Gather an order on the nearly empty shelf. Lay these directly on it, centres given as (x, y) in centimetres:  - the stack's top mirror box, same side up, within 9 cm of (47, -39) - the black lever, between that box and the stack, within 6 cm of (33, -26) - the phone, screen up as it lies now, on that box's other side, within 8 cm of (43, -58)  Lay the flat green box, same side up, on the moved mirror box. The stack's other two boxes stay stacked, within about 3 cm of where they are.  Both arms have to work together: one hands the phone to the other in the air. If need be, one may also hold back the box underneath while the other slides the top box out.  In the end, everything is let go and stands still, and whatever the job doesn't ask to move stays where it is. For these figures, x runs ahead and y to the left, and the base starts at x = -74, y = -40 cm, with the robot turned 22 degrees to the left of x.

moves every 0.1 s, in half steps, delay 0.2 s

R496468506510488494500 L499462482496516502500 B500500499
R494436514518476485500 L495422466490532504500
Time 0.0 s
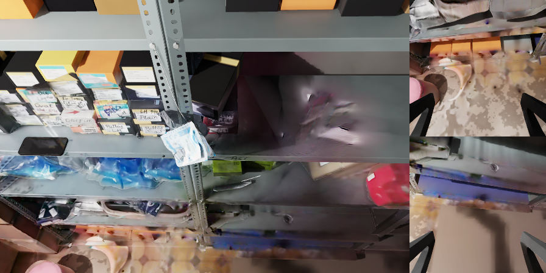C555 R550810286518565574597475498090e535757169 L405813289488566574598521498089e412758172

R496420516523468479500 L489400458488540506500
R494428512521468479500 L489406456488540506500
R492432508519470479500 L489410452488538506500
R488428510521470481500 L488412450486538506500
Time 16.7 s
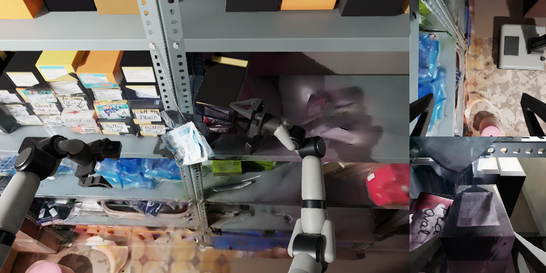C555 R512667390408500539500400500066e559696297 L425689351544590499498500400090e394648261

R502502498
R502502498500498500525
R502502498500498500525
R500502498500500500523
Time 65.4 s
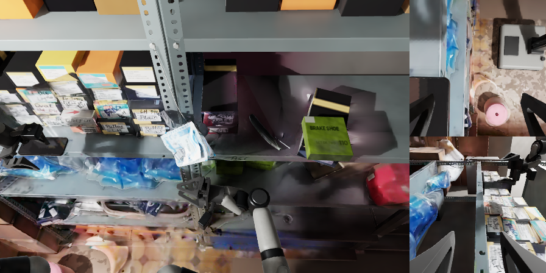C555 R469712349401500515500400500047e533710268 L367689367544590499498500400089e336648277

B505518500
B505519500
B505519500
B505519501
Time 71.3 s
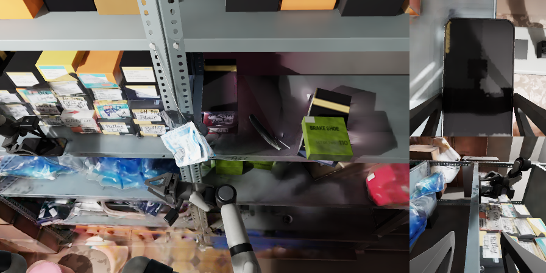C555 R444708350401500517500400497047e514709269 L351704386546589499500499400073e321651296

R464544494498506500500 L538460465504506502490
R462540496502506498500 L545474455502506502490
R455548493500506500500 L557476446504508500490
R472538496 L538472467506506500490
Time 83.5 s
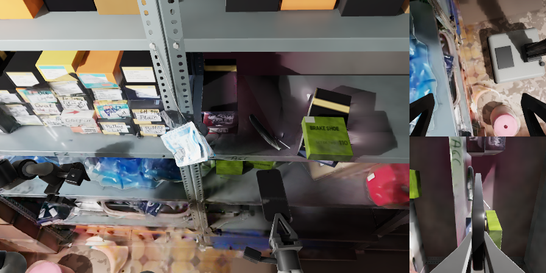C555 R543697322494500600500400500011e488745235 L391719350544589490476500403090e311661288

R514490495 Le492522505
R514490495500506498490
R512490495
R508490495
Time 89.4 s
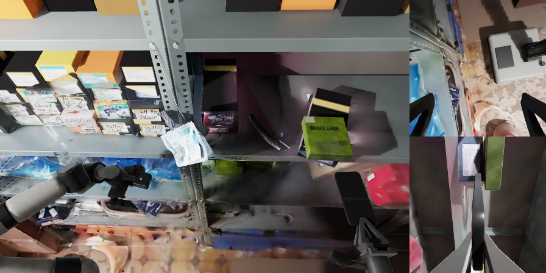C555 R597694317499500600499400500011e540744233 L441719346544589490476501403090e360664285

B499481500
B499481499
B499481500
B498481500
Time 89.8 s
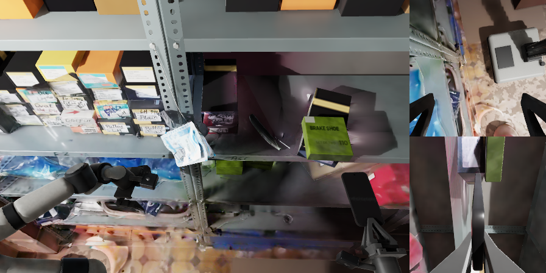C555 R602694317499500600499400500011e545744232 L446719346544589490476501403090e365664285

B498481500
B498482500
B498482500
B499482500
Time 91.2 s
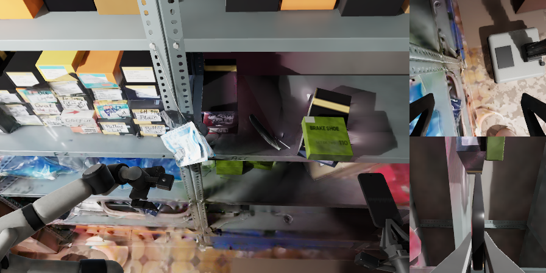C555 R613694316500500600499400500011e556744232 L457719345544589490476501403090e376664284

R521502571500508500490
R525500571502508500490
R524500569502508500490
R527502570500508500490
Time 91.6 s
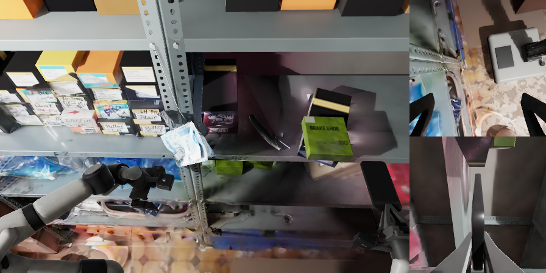C555 R618695329506501600500400501011e559743238 L457719345544589490476501403090e376664284

R528502568500510500490
R528500566502510500490
R523502569502508500490
R525502571502510500490
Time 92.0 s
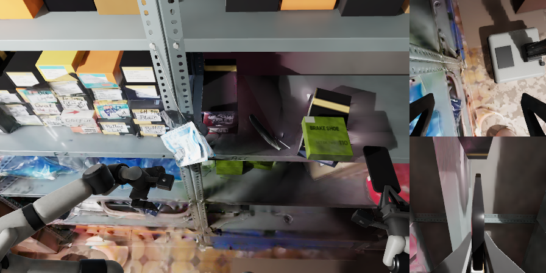C555 R622696341510501599500400501011e563741244 L457719345544589490476501403090e376664284

R520502567502508498490
R514504557502508498490
R511506547500506498490
R508506538502506500490
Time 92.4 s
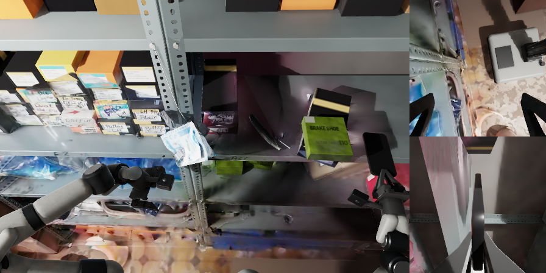C555 R626698357515501599501400501011e567738251 L457719345544589490476501403090e376664284

R506504532
R505504522
R505508512
R505510508
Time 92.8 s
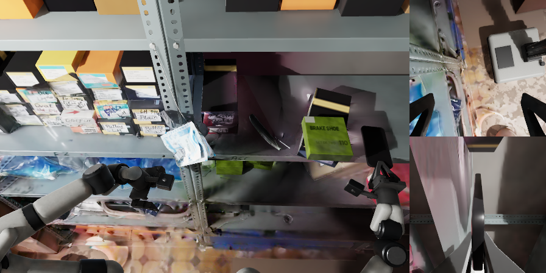C555 R627700364517501599501400501011e568736254 L457719345544589490476501403090e376664284

R505514508
R504516506
R504512506
R504512504
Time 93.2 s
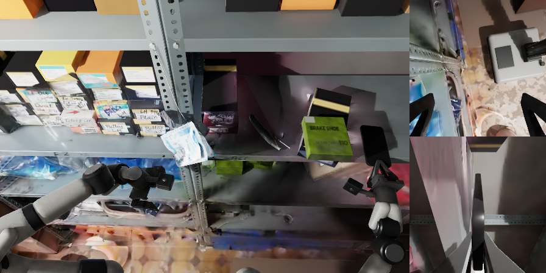C555 R627702365517501599501400501011e568736255 L457719345544589490476501403090e376664284

R504512504
R502510504500502498540
R500506502500502498540
R502506502500502498533
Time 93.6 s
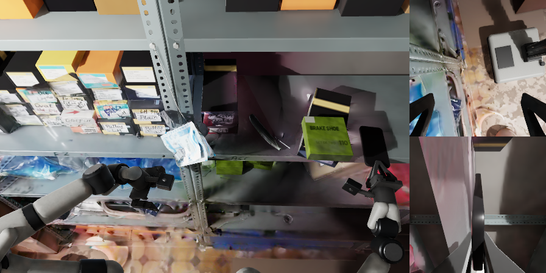C555 R627703366518501598501400501014e568736255 L457719345544589490476501403090e376664284

R502508502498502500512
R502508502
R504510502
R502508500
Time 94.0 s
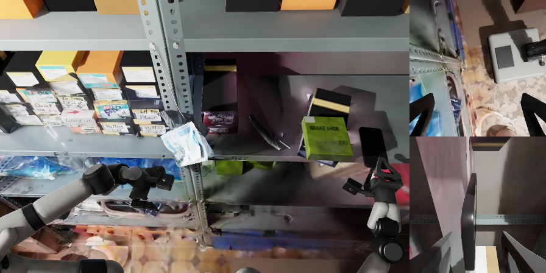C555 R627703366518500598500400500049e568736255 L457719345544589490476501403090e376664284

R500508502
R500508502
R500506500
hold
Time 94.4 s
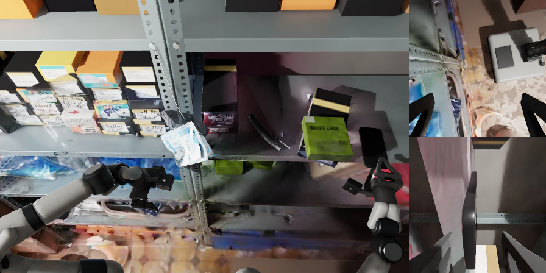C555 R628703366519500598500400500049e568736255 L457719345544589490476501403090e376664284

hold
R494500472
R489500451
R490504445
R492514470
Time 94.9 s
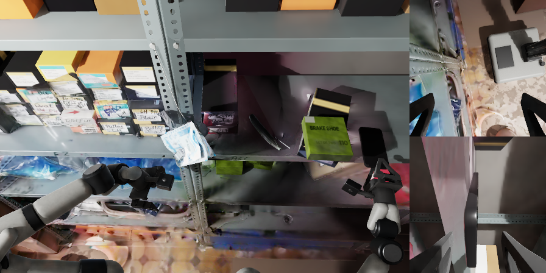C555 R627703363519501598499400501049e568737254 L457719345544589490476501403090e376664284

R492508474
R492500472
R492500470
R492506476
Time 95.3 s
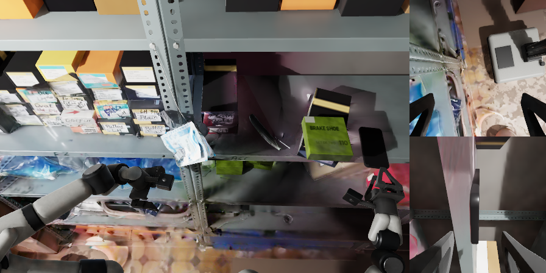C555 R626703357519501598500400501049e565740250 L457719345544589490476501403090e376664284

R493504480
R495502482
R495502482
R495502482
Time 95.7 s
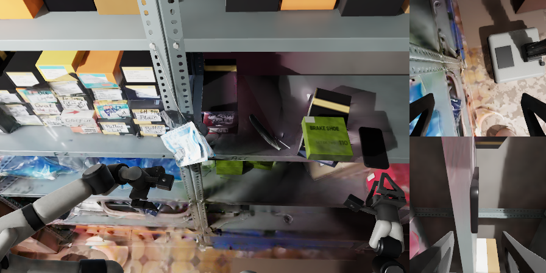C555 R625704352519501598500400501049e563742247 L457719345544589490476501403090e376664284

R495502484
R493502490
R496500494
R496500496
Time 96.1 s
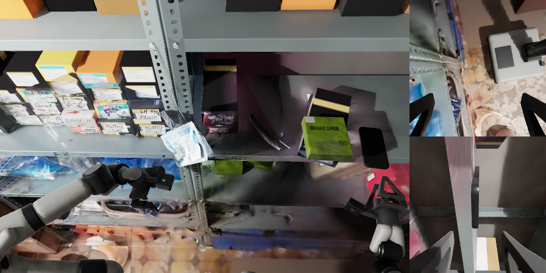C555 R625704350519501598500400501049e562743246 L457719345544589490476501403090e376664284

hold
hold
hold
hold
hold
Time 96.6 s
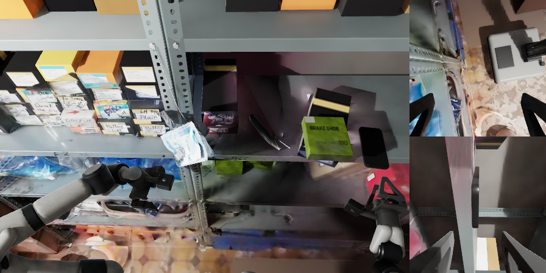C555 R624704349519501598500400501049e562743245 L457719345544589490476501403090e376664284

hold
hold
hold
hold
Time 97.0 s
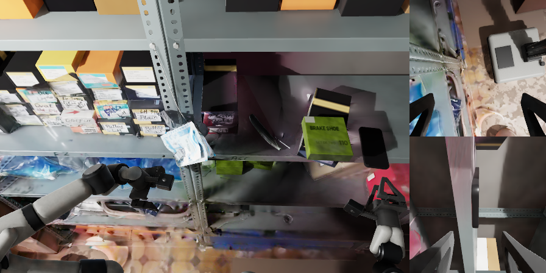C555 R624704349519501598500400501049e562743245 L457719345544589490476501403090e376664284

hold
hold
hold
hold
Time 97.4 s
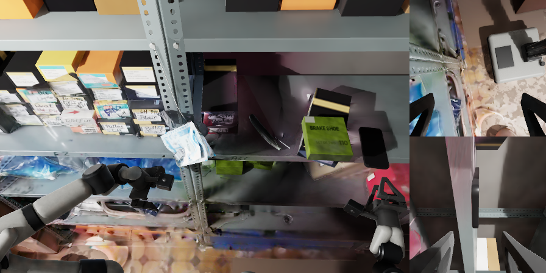C555 R624704349519501598500400501049e562743245 L457719345544589490476501403090e376664284

hold
hold
hold
hold
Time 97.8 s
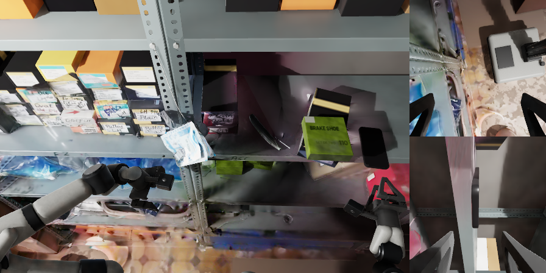C555 R624704349519501598500400501049e562743245 L457719345544589490476501403090e376664284

done
